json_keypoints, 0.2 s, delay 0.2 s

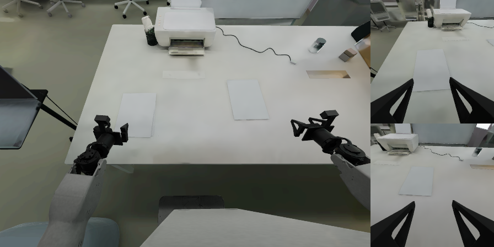R 467 -469 195, 88 7 -46, 8 -100 0, 79. L 459 350 181, 88 -8 -47, -9 -100 0, 79. Base. Head 0 63. Camera 164 60 787, 45 -1 -89, -1 -100 1
{"right": {"points": [361.1, -477.8, 250.3, 463.0, -419.9, 194.5, 471.1, -518.6, 194.7]}, "left": {"points": [353.1, 359.0, 237.8, 454.3, 300.4, 181.4, 462.8, 399.1, 181.1]}, "base": [0.0, 0.0, 0.000], "head": [0.001, 1.103]}

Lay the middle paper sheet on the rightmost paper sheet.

{"right": {"points": [351.3, -476.4, 241.5, 452.4, -417.3, 184.7, 460.4, -517.5, 183.7]}, "left": {"points": [353.2, 358.9, 237.8, 454.3, 299.9, 181.3, 462.8, 399.6, 181.1]}, "base": [0.0, 0.0, -0.001]}
